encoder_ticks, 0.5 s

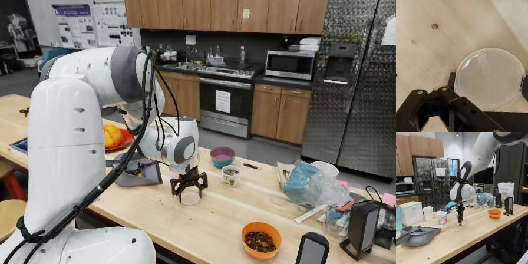R joints 30 25 -19 -127 14 149 136, 537 97 3, -1 -1 -100, 70 -71 0, 78. Camera -152 -312 679, 80 42 -43, 45 -89 -3
2393,2327,1832,604,2205,3742,3597,78

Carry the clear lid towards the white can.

2395,2333,1833,615,2212,3743,3614,89
